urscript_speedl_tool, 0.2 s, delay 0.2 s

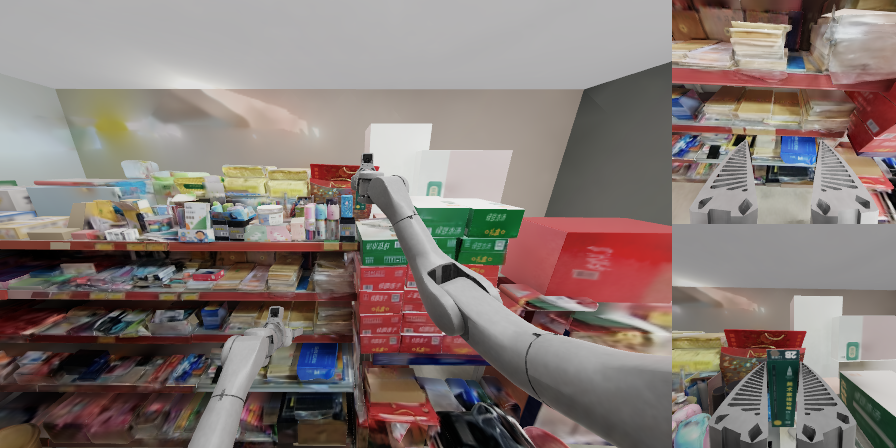R 115 44 865, 6 -1 100, 100 1 -6, 54. L -207 658 653, 0 64 77, 100 -3 2, 118. Base. Camera 335, 0 28 96, 100 0 0

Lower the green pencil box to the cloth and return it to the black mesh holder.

speedl(in_tool([0.002, -0.051, -0.030, 0.00, 0.00, 0.00]), a=5) # right
rq_move(156) # right
speedl(in_tool([0.000, 0.000, 0.000, 0.00, 0.00, 0.00]), a=5) # left
rq_move(3) # left
set_base([0.000, 0.000, 0.00])
